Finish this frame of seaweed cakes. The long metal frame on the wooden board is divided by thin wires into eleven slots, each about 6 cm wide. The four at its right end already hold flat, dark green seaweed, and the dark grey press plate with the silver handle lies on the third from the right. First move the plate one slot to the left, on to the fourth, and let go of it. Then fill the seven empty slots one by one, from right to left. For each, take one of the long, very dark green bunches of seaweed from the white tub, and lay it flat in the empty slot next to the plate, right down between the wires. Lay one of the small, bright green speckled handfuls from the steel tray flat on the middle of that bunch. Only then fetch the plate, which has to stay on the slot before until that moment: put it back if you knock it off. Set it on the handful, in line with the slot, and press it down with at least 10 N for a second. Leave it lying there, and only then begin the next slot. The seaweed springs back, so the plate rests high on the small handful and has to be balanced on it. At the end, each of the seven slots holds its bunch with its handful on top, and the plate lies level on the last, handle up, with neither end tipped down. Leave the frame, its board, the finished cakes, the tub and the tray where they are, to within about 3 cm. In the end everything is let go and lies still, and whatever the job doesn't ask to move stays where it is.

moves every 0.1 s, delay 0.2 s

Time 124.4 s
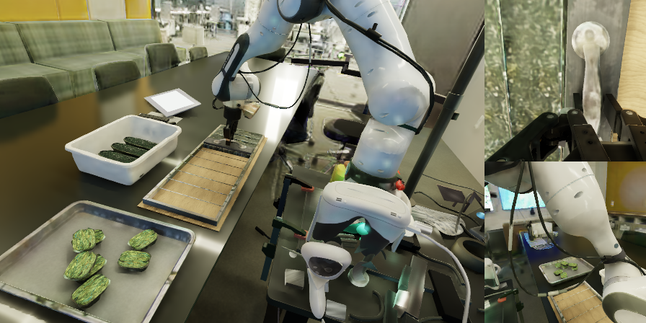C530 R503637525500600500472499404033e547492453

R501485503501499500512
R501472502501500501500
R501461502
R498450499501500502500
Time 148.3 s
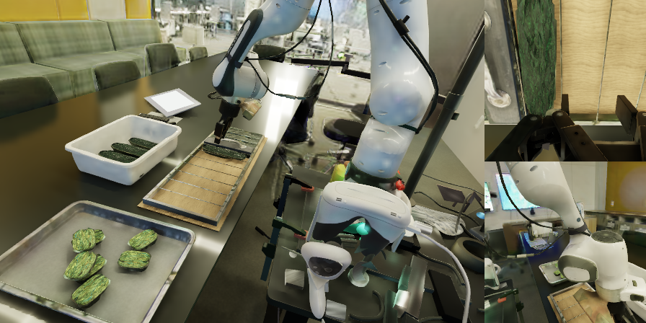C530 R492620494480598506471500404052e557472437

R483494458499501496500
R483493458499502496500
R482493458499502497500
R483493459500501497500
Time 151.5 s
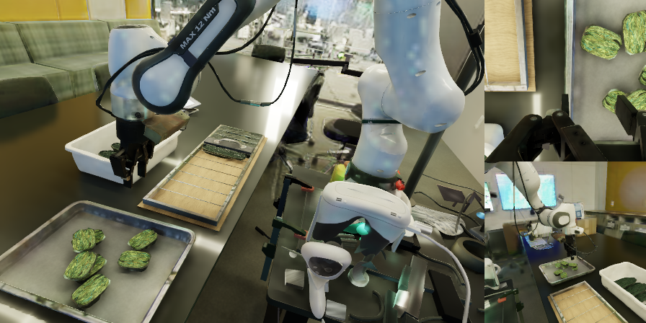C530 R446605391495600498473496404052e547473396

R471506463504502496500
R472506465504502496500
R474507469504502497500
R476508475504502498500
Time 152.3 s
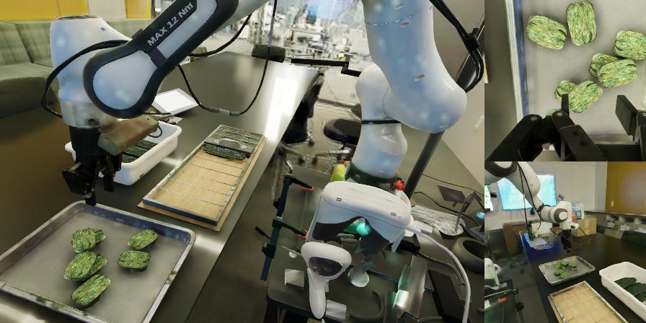C530 R435602371498600496474496404052e540480389

R488509490504502498500
R489509491504502498500
R490509492505502498500
R490509492505502498500
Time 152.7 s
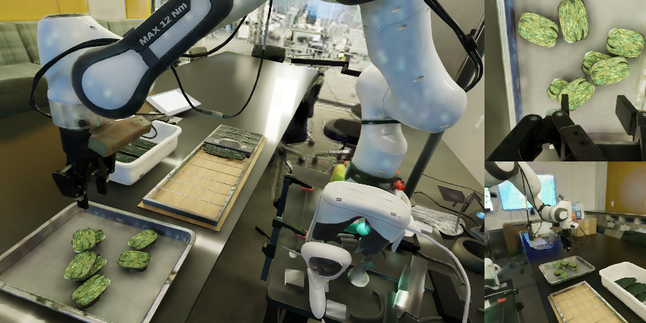C530 R433601368498600496474496404052e539482388

R491509492505502498500
R492510495504502499500
R493510498504502499500
R495511501504502499500
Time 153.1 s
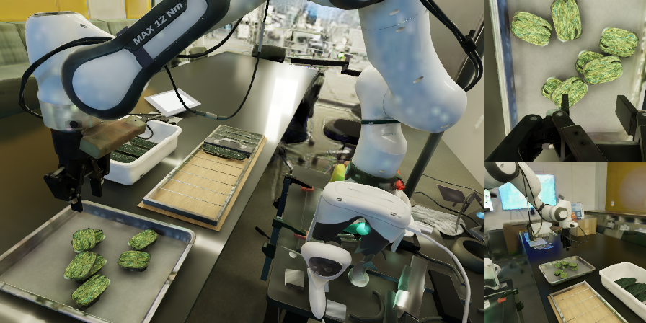C530 R431601365499600496474496403052e538484387

R496510501504503499500
R496510502504503499500
R496510502504502499500
R496509501504502499500
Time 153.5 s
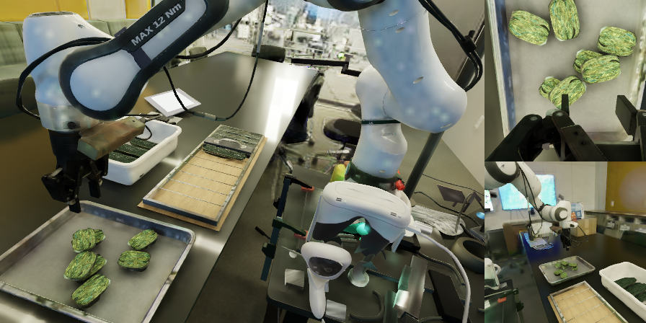C530 R431601364499600496474496403052e537484387

R497507500503501499500
R498504499
R499500500
hold
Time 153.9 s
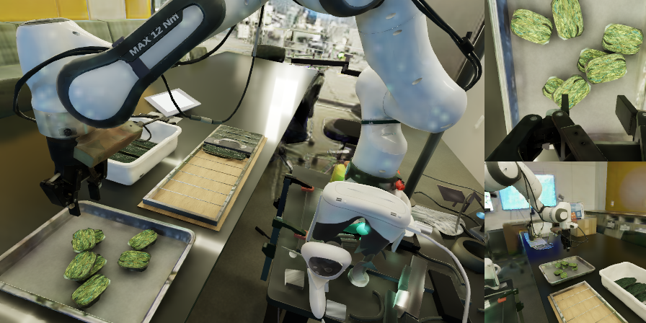C530 R430604365500600500472500404052e536486386

R501497500
R501498500
R502499501
R502499501
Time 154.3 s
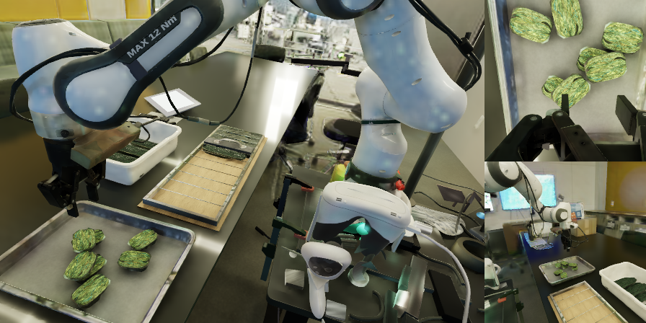C530 R429604364500600500472500404052e536487386

R502499501
R502499501
R502499501
R502499501
R502499501
R502499501
R502499501
R502499501
R502499501
R502499501
R505503503500496500513
R507507505500491500513
R511514507499484500510
R512518509499479500500
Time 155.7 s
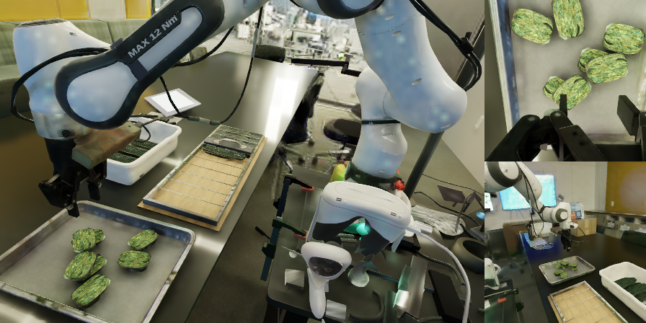C530 R430604365500600501473501404055e536487386

R513521510498476501500
R513522510498474501500
R513521509498474501500
R514520509498474501500
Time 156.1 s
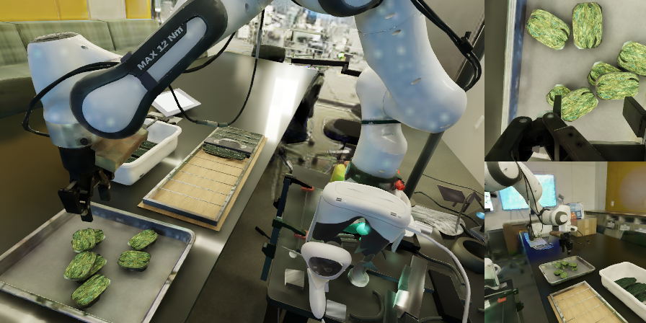C530 R435610368502600502492502400065e536486387

R513520508497474502500
R513520509497473502500
R513520509497473502500
R513519510498474501500
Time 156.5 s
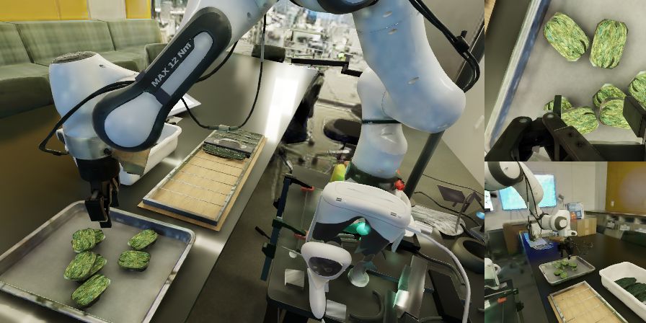C530 R440617372503600503518502402065e535486390

R513519509498474501500
R512519509498474502500
R511519508497474502500
R511520509497474502500
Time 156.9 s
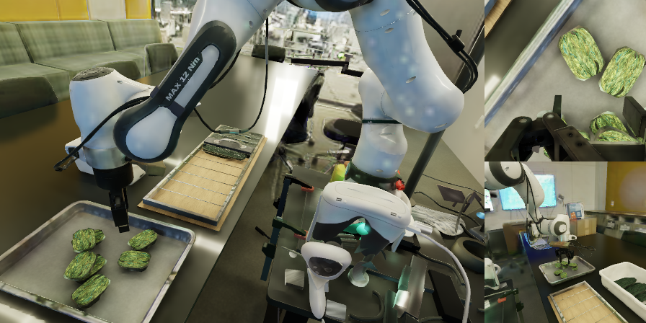C530 R445623375503600503542502409065e535486392

R511521509497474501500
R510521509497474501500
R507525507497476502500
R504528505497480502500
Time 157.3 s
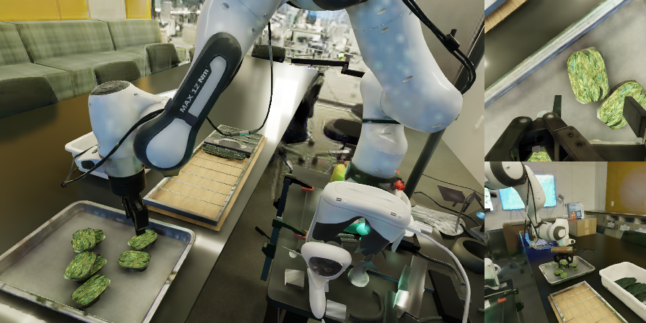C530 R451629379504600504564501423065e534486395

R501529503497484502500
R497528501497490502500
R493524499497494502500
R490521498497496503500
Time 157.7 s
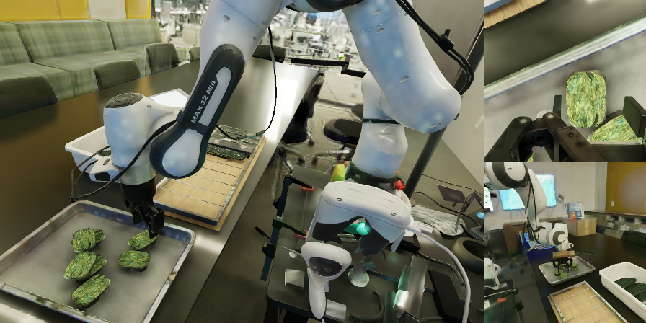C530 R455635382504600504578500437065e533487397

R488518497497498503500
R488517497497498503500
R487516497498499503500
R487516498498499502500
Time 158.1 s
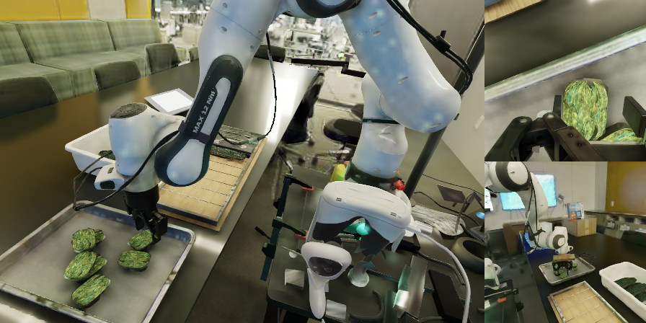C530 R456640382504600504580499440065e531490397

R486516498498499502500
R485513498498499503500
R484511498498499503500
R484509498498499503500
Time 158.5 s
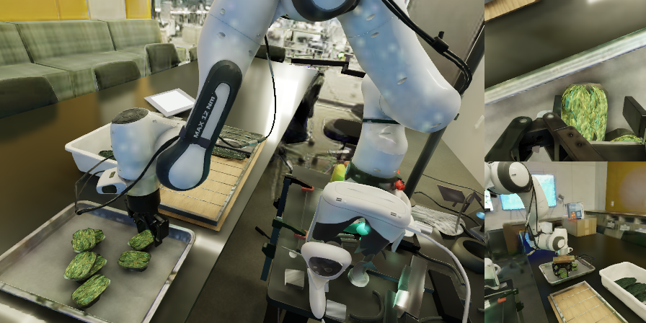C530 R457642382504600504580499440065e531491397

R484508498498499503500
R485507498498499503500
R485508498498499503500
R488507499
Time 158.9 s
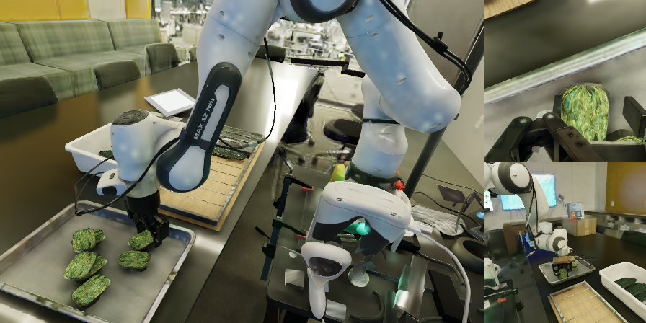C530 R457643382504600504580499440065e530492397

R491506499
R495504499
R498501498
R500499498
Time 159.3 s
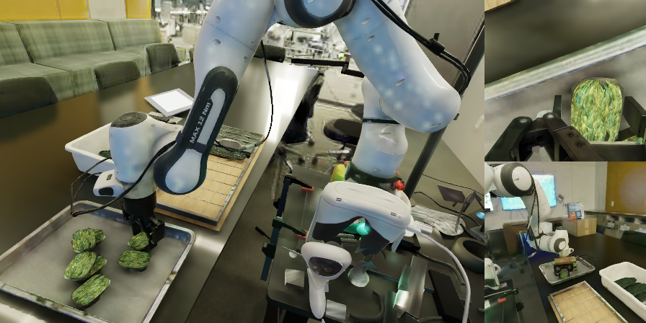C530 R454645382501600503581501441065e529494397

R501498499
R502498500
R502498501
R502498501
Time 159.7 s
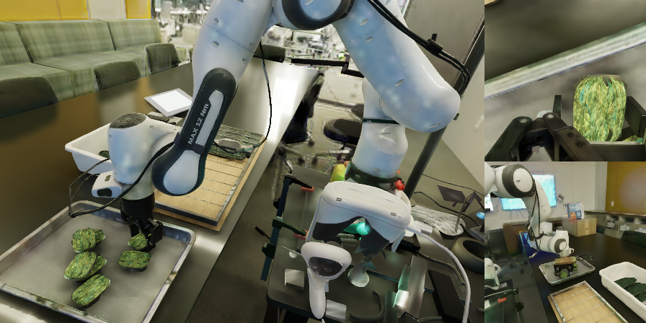C530 R453646381501600502581500441065e528495398

R502498501
R502498501
R502498501
R502498501
R502498501
R502498501
R502498501
R502498501
R502498501
R502498501
R502499500
R502499500
hold
R501500500500501499460
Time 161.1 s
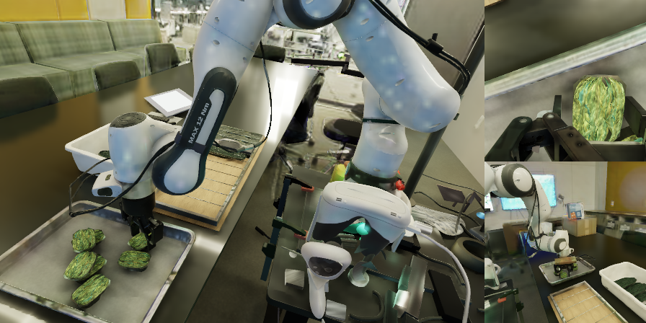C530 R453645381501600502581500441065e528494398

R500500500500501500460
R500499500500501500460
R500499500500501500460
R500499500500501499460
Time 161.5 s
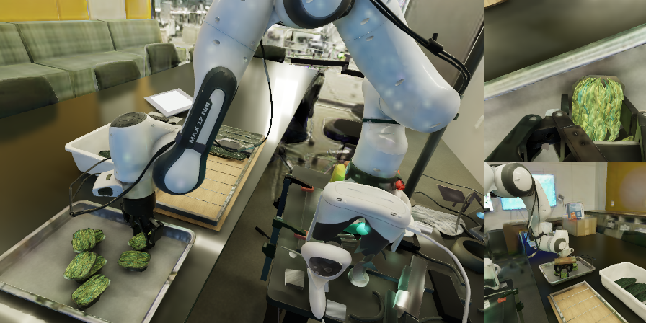C530 R453645381501600502581500441048e529494398

R501501500500500499461
R501494499500500499462
R500486499500500500462
R500472499
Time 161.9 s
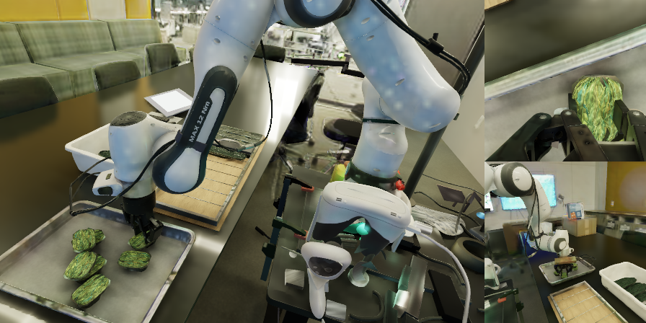C530 R453644382501600502581500441039e529494398

R500459499
R503447502499501500490
R505440505499502500490
R511450517499506499490
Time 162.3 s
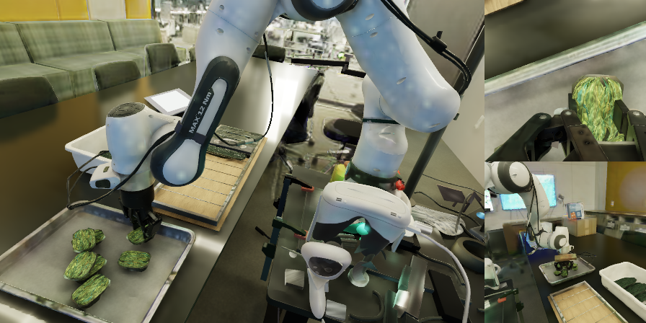C530 R452640382501600503581501441039e531491398

R516462526499508499490
R519480534498511500490
R520492538498512500490
R519498540498513500490
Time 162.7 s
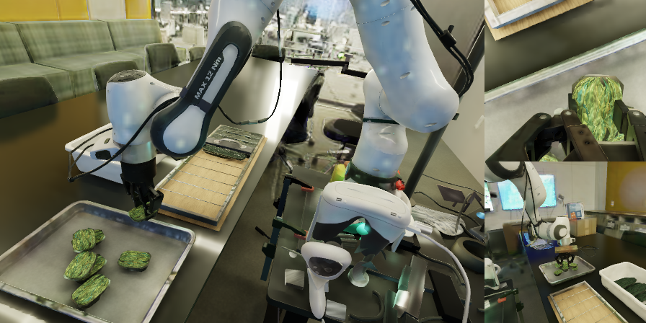C530 R454624388501600503578501437039e538480401

R516500540498514502490
R513500539498514503490
R513499538499514503490
R512498538499514503490
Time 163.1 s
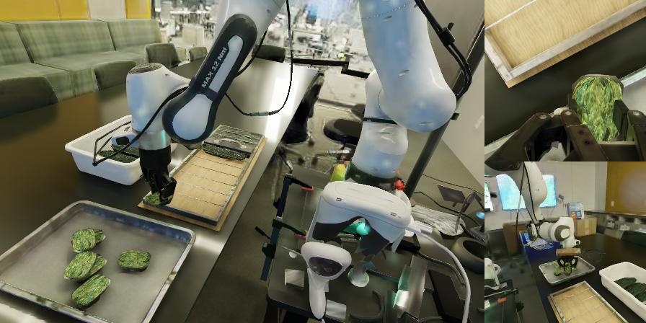C530 R460623401504600503570499429039e542477406

R512497538499514503490
R511497538499514503490
R511497539499514503490
R510498539499514503490
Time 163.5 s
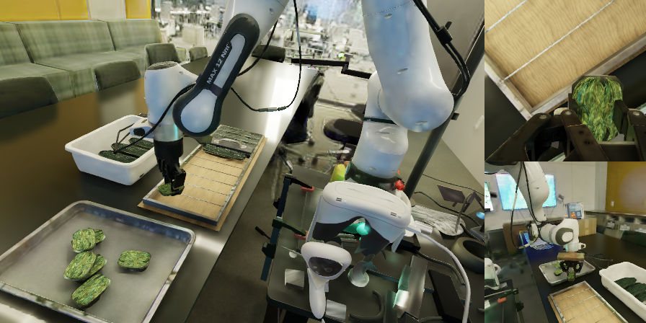C530 R465624414504600502561499421039e544475410

R510498540499514503490
R509498540499514503490
R509498540500514504490
R509498540500514504490
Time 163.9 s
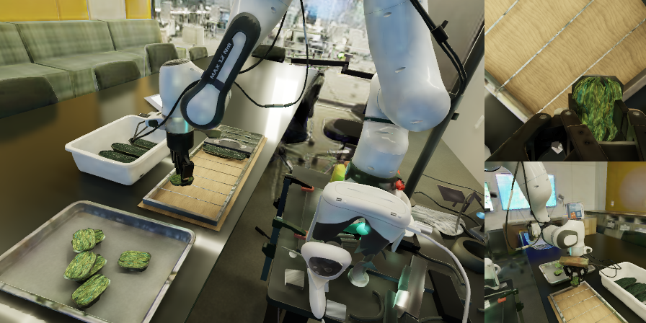C530 R470624426504600502551499414039e545474414

R509498540500514504490
R509498540499514503490
R508498541500514503490
R508498541500513503490
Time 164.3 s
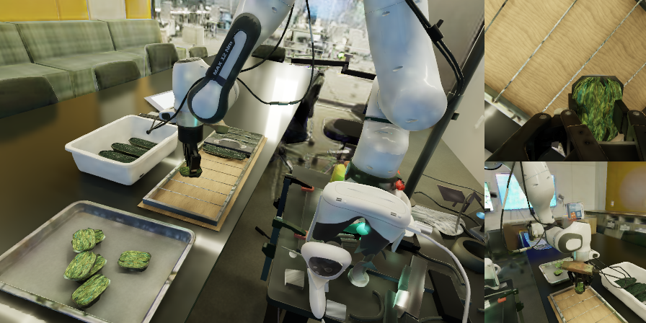C530 R475625441504600501538500408039e547473419

R508499542500513503490
R508499541500513504490
R507500542500513504490
R507500543500513503490
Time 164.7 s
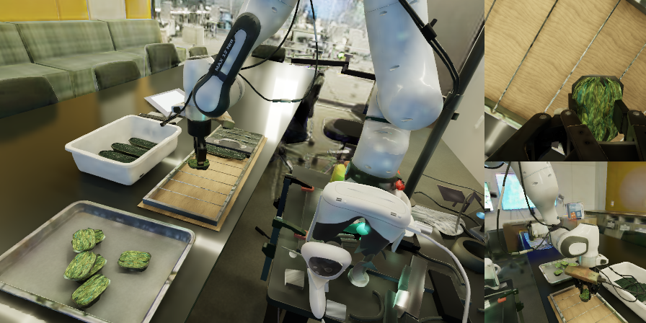C530 R480625454504600501526500403039e548473423

R507501543500512503490
R506501544500512503490
R505502545500512503490
R503503547500512503490
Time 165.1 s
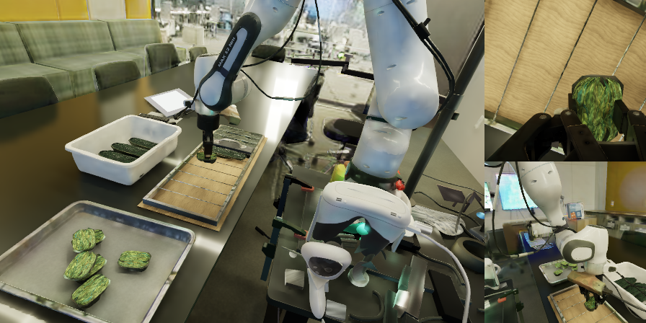C530 R486625466504600500512500401039e550473428

R503504548500511503490
R502506548500511502490
R503507548500511502490
R503507548500511501490
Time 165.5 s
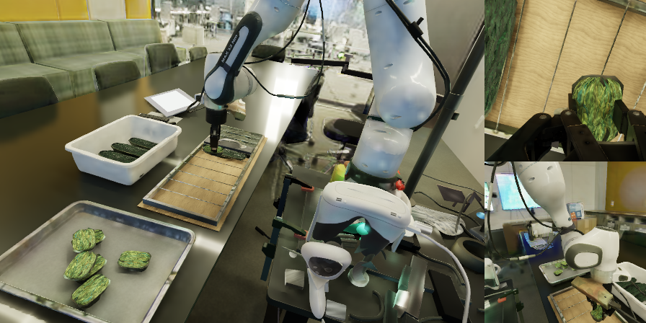C530 R491624479502600500499500400039e552473432

R503508549500511501490
R498507536500508501490
R497507533500507501490
R496507530499507501490
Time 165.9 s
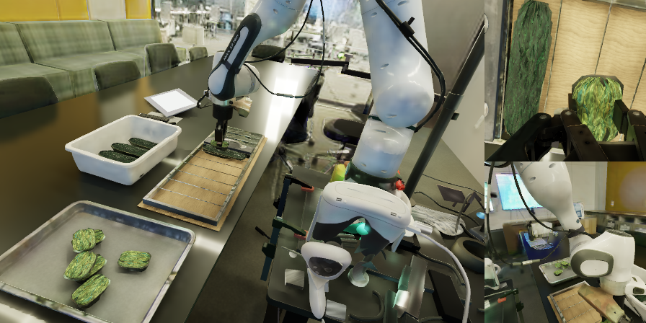C530 R495624490502600500488501401039e552475436

R497507530499507501490
R495506525499505501490
R495506523500504501490
R494506521500504501490
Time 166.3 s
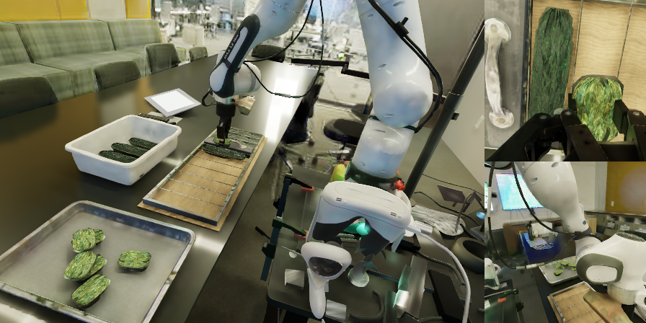C530 R497625498502600500481500402039e552476439

R494506519500504501490
R494506518500504501490
R494506518500503501490
R494506517500503501490
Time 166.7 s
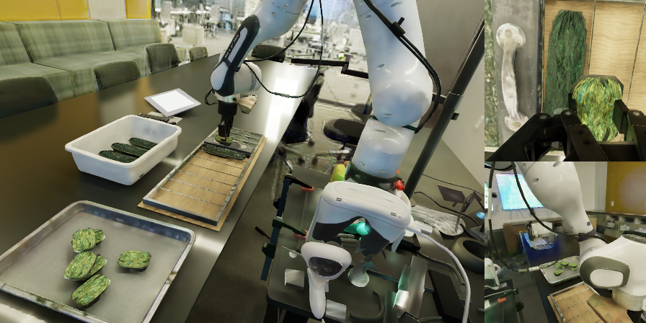C530 R499625503501600500477500403039e552478441

R494506517499503501490
R494505516499503501490
R493505514
R492505511
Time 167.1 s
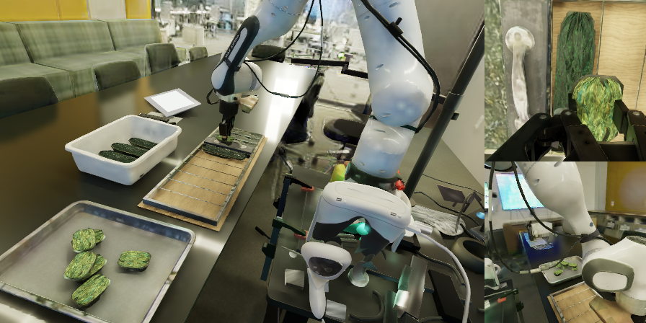C530 R500625506501600500474500403039e552478442

R491505508
R490506507
R490505507
R492505506
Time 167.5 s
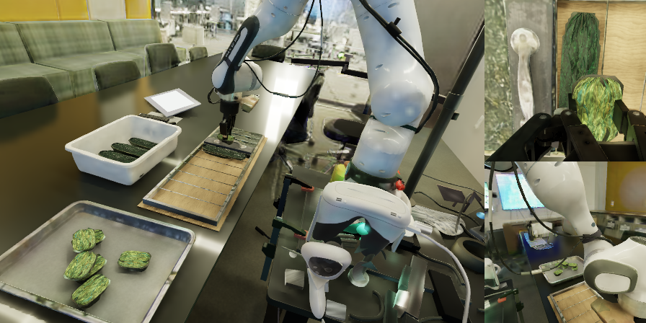C530 R500625508501600500473500404039e553479443

R494504504
R497503502
hold
hold
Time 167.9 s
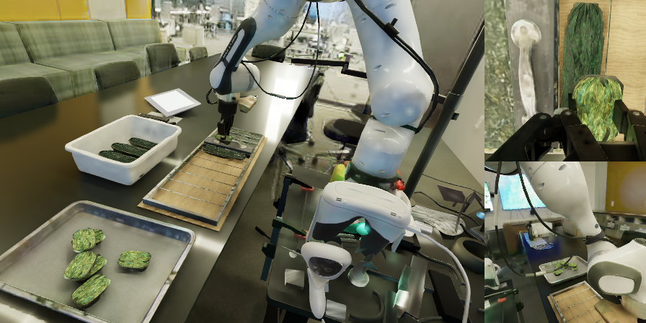C530 R498627509500600499472500404039e551481444

R501498499
R501498499
R501498499
R501498499
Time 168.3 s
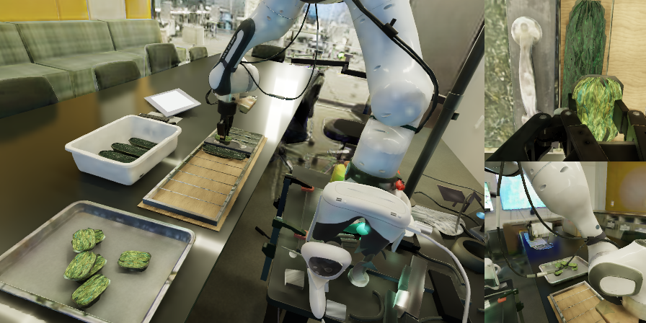C530 R497627510500600499473499404039e551481445

R501498499
R501498499
R501498499
R501498498
R501498498
R501498498
R501498499
R501498499
R501499499
R502499499
R502500499
R502500499
hold
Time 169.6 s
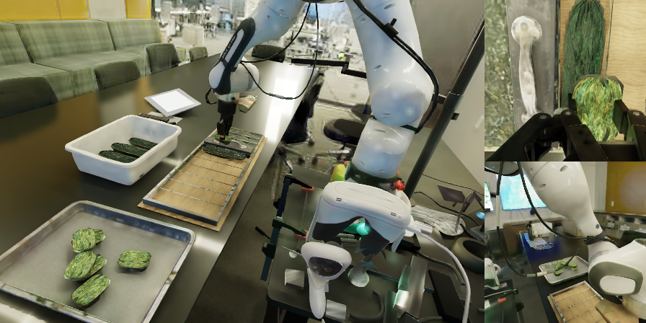C530 R497627510500600499473499404039e551481444

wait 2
R500509500
R501517501
R501523502501501501490
R499521503
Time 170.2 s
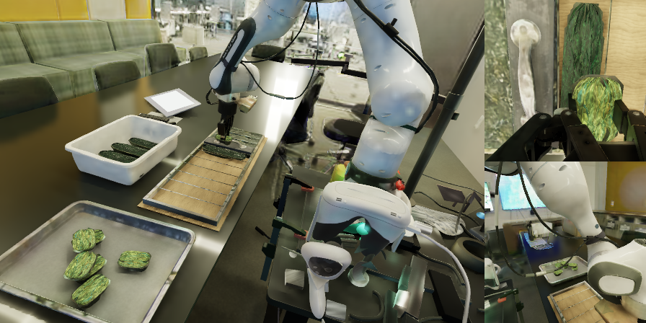C530 R498627509501600499473499404039e551481444

R497523505
R496522505
R495521505
R494520505
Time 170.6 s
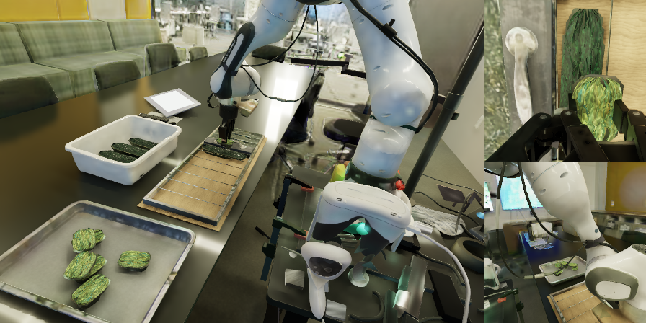C530 R500630508501600499471499404039e550482445

R494519506
R494519507
R493519507
R493517507
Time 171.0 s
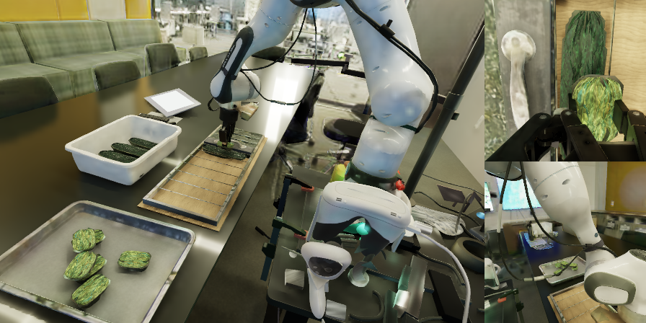C530 R500634508501600499471500404039e549484446

R492514507
R491512508501500503490
R491510508501500503490
R492510508
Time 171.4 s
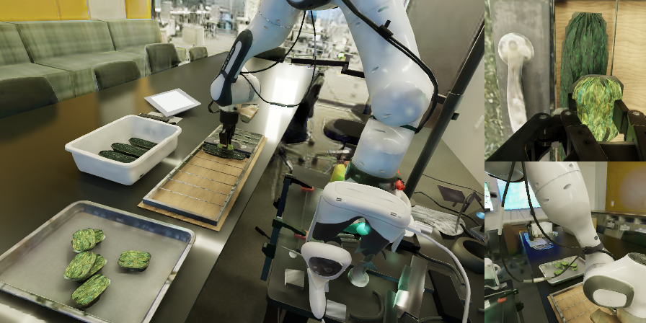C530 R501636508502600499472500404039e548485446

R494509507
R496507505
R497504503
R498501501
